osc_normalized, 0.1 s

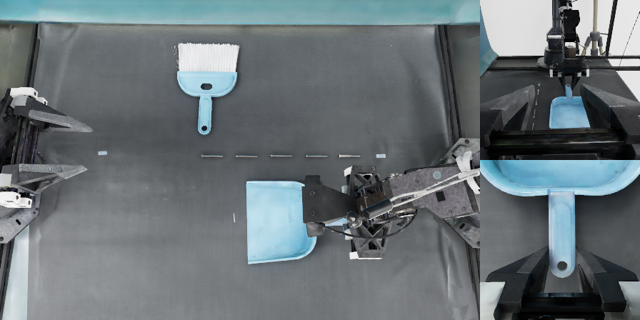R -48 -197 30, 0 13 -99, 100 1 0, 23. L -1 206 287, 0 -100 2, -100 0 1, 48. Camera -171 -11 815, 28 1 -96, 1 -100 -1

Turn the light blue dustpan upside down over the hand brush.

[0.001, -0.003, 0.050, 0.000, 0.000, 0.000, 1.00, 0.000, 0.000, 0.000, 0.000, 0.000, 0.000, -0.54]
